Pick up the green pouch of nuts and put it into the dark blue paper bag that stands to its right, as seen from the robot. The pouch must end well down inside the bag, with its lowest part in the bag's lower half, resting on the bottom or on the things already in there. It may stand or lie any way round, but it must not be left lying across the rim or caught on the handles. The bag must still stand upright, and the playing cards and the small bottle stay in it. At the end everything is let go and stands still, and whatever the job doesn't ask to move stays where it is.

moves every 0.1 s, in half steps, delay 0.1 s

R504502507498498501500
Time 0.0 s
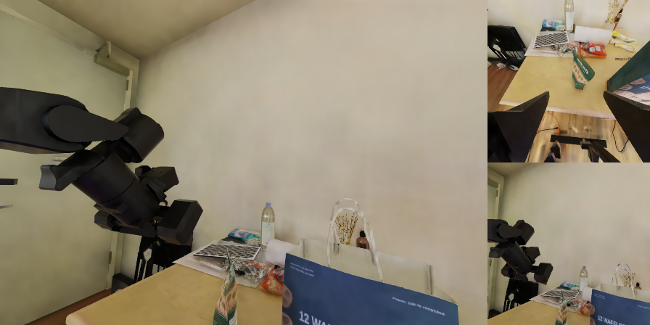C494 R464524340529567569592500461086

R515506529495488497500
R532512555491478497500
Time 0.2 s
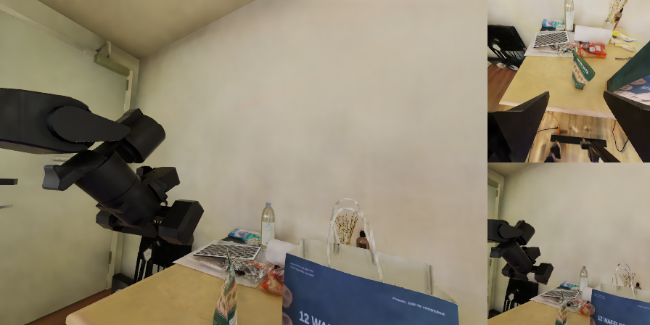C494 R465524341529567569592500461086

R547522575488470495500
R562532585488464495500
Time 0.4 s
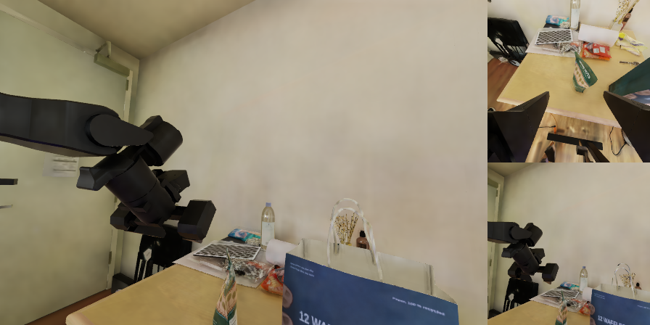C494 R469526348523569568596497471086

R573544586491462497500
R577552578495462497500
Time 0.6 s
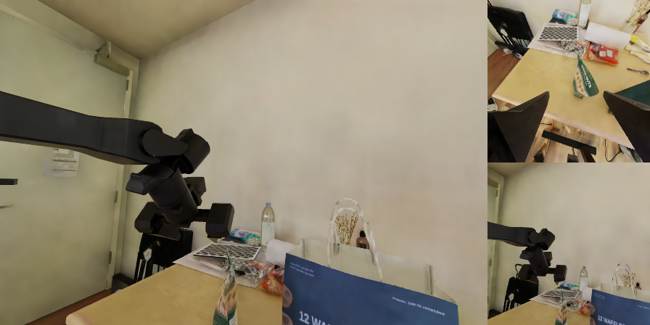C494 R475530356515572568598496483086

R575554565499466498500
R563544547501472497500
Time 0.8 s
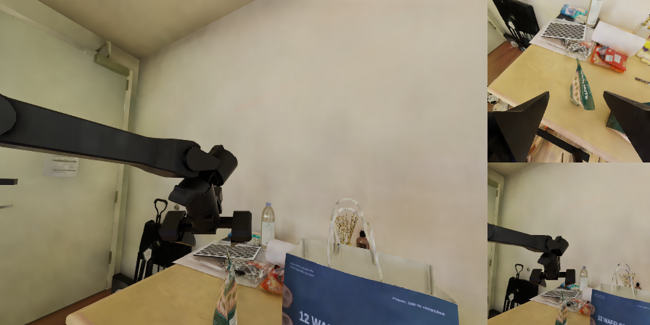C494 R483536364506573568600496496086

R540528527501484497500
R516512510502494499500
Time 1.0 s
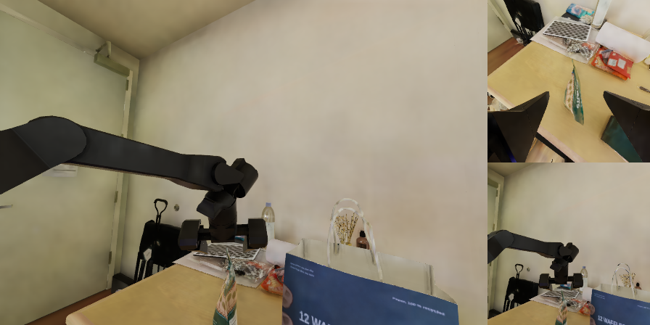C494 R488540367501573569600495503086

R505502503
hold
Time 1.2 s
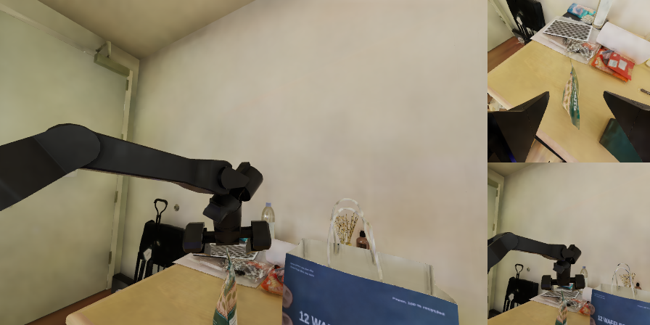C494 R490541369500572569600495506086

hold
hold
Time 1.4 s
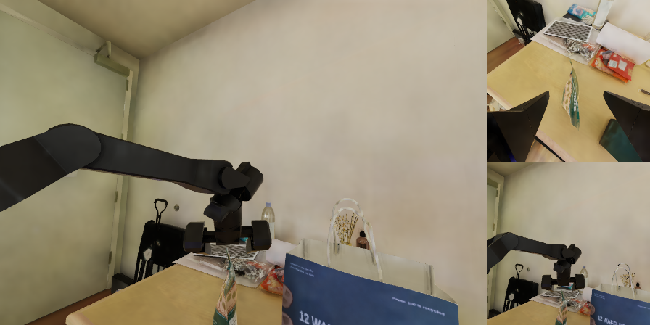C494 R490541369499572569600495506086

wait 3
R499510504
R499516509
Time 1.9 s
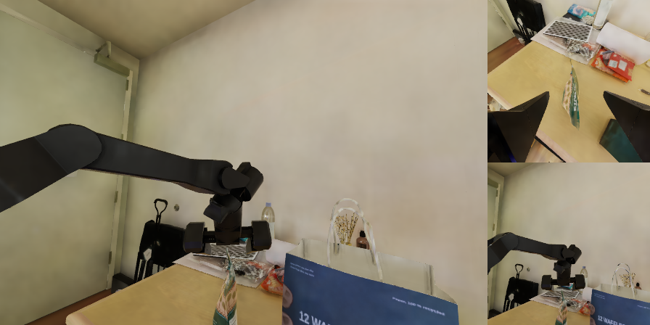C494 R490541369499572569600495506086

R499520511
R499518511498498501500
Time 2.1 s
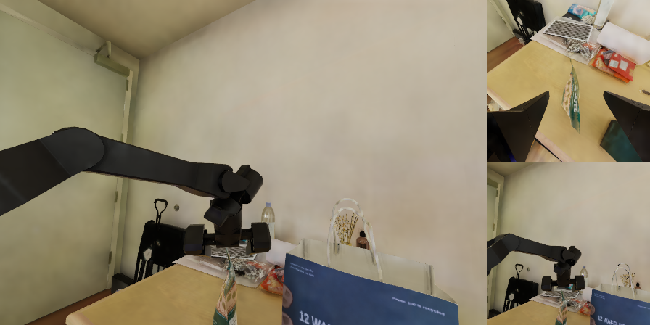C494 R490543370499572569600495506086

R500514508
R502512508
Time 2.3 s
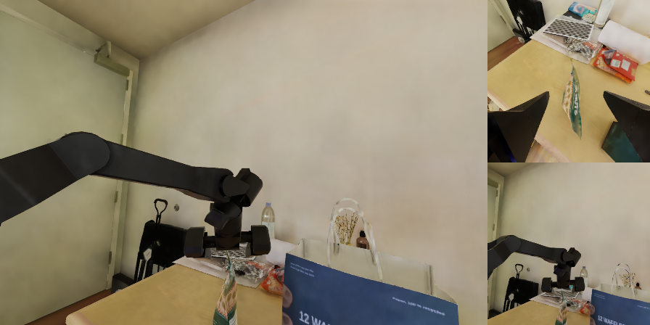C494 R490544371499572569600496506086

R502512508
R502512506
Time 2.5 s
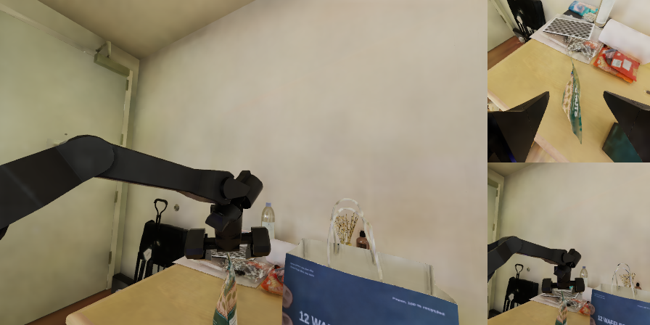C494 R490546372498573569600496507086

R500510506
R500508506
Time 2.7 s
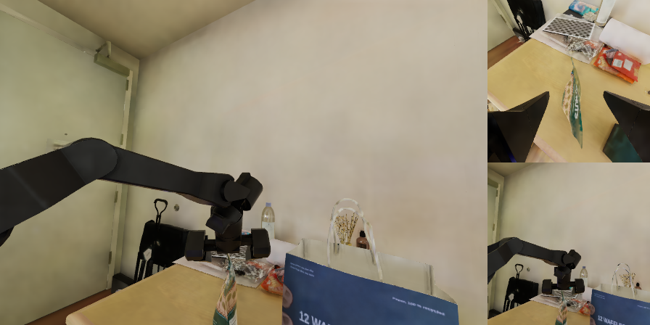C494 R490547372498573569600496507086

R500508506
R501510504
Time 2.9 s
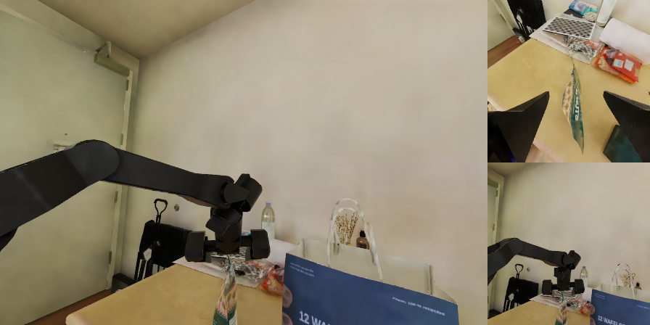C494 R490548373498573569600496507086

R501510504
R501508504500498500500
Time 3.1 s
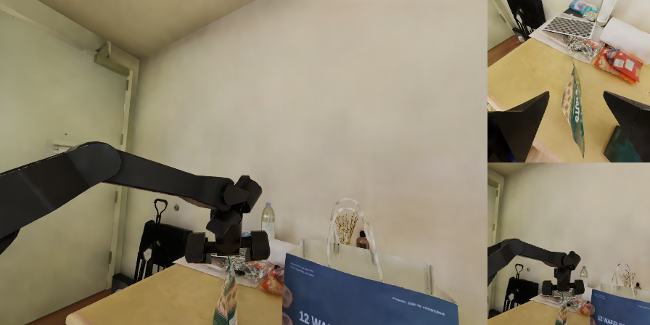C494 R490548373498573569600496507086

R499508504
R501508504
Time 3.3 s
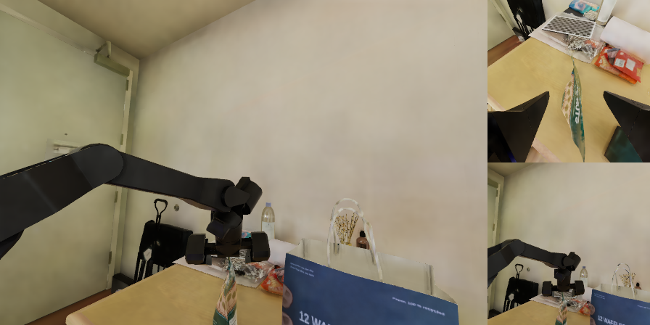C494 R490549374498573569600496508086

R499508504
R501510504
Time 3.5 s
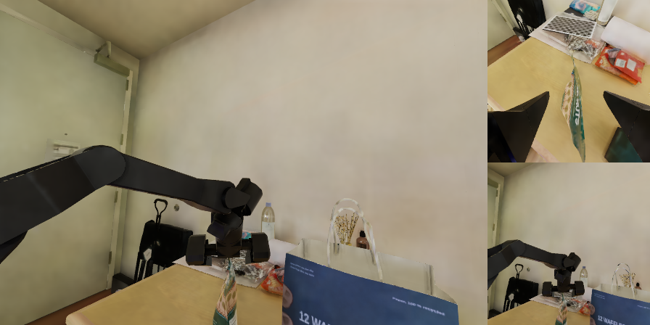C494 R490550374498573569600496508086

R500508506
R501506504
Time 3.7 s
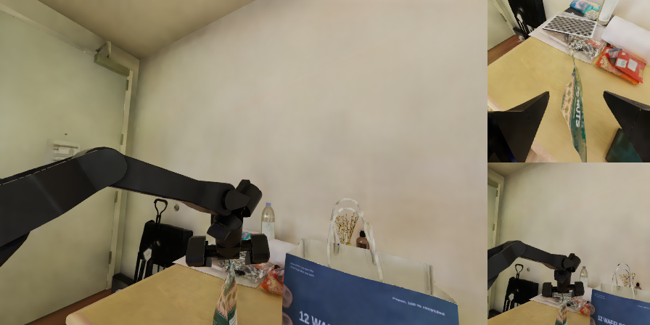C494 R490551375497573569600496508086

hold
hold
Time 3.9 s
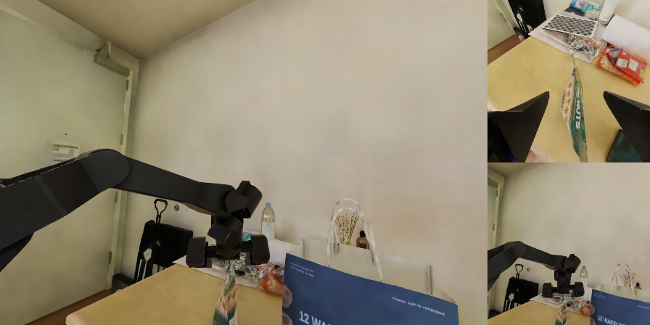C494 R490551375497573569600496508086

hold
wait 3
R500500500500500500460
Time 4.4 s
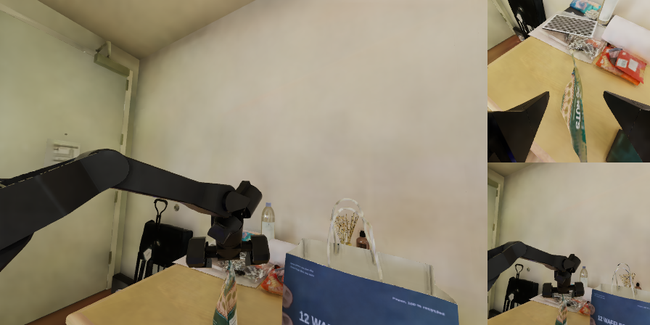C494 R490551375497573569600496508086

R500500500500500500460
R498500501501500502460
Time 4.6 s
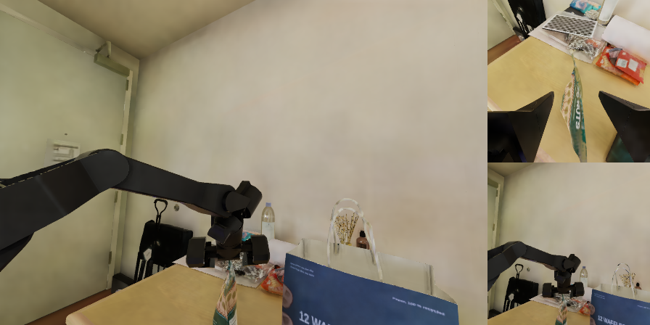C494 R490551375497573569600496508061

R500500500500500500460
R500500500500500500472
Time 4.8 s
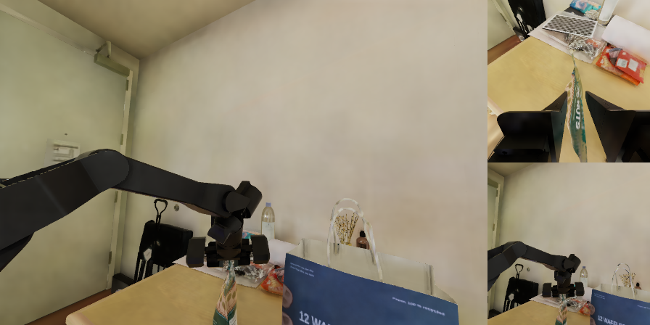C494 R490551375497572569600496508022

R500500500500500500484
R500500500500500500492
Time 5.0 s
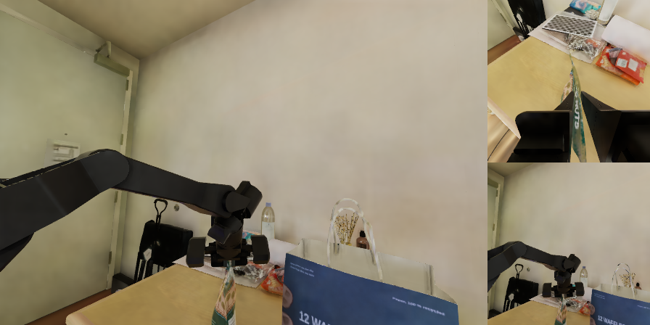C494 R490551375497573569600496508009

R498500501500500500492
R502500499500500500492
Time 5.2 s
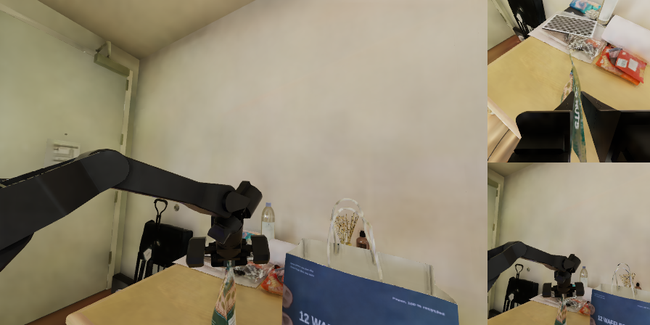C494 R490551375497573569600496508009

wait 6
R503480501504504499492
R513432502508518493492
R526364496517536488492
R530300482531550486492
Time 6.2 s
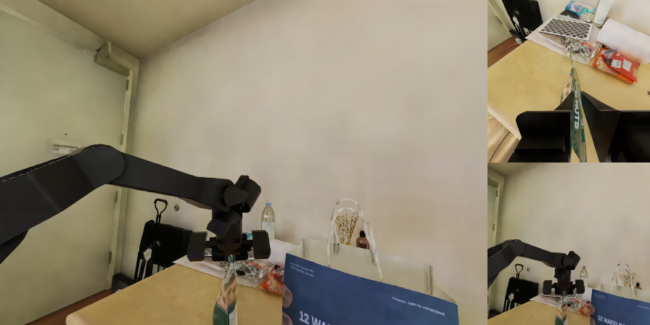C494 R492544375504571571600493500008

R523266459542556487492
R512258438549558491492
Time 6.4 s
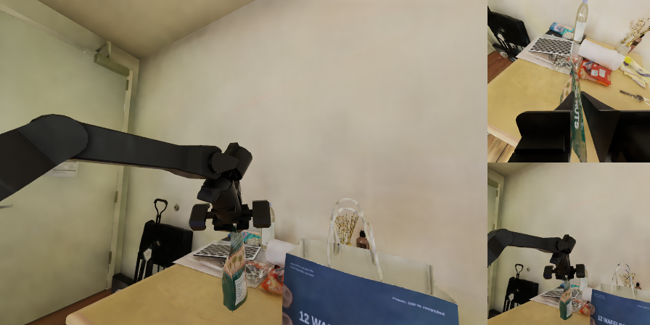C494 R495523373522562576598489481008

R501276422551552495492
R492320423546540498492
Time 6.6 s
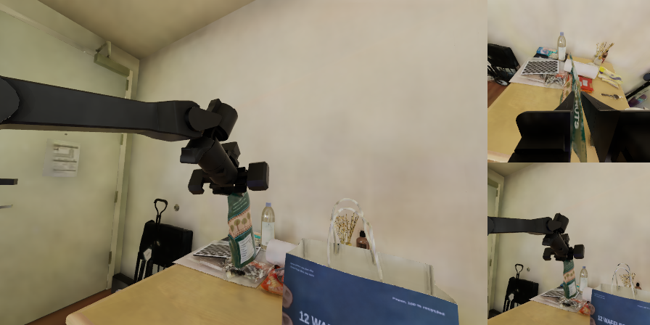C494 R496500367539548579591490460008

R491388444530524501492
R496454474513510500492
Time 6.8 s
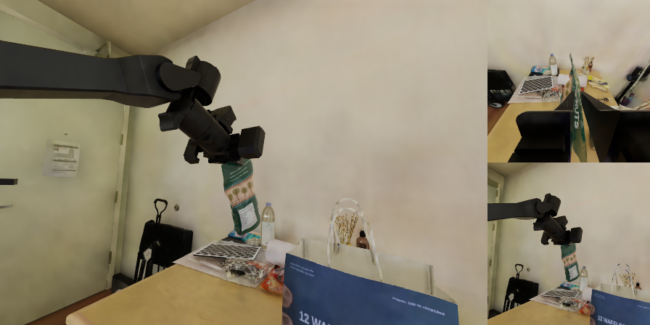C494 R496485362548538579586495450008

R500490494
hold
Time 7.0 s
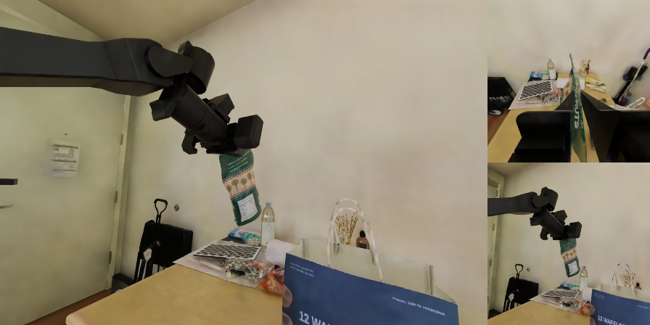C494 R495480359552534579584498446008

R500496500
hold
